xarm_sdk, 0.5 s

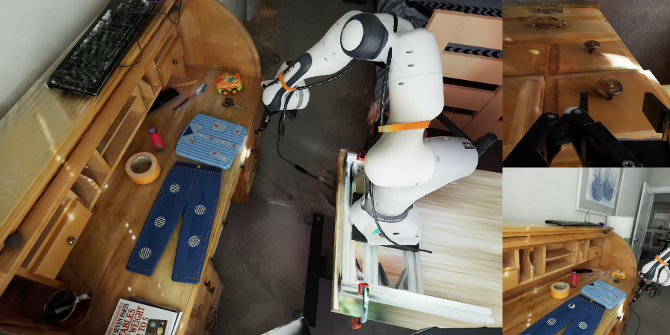R 446 -415 74, 30 11 -95, 3 99 12, 58. Camera 315 458 1109, 11 -52 -85, -98 -20 0
arm.set_servo_cartesian([446.0, -414.6, 73.6, 172.7, 17.3, 175.9])
arm.set_gripper_position(564)

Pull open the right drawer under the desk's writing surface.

arm.set_servo_cartesian([448.3, -414.6, 53.5, 170.0, 19.7, 177.8])
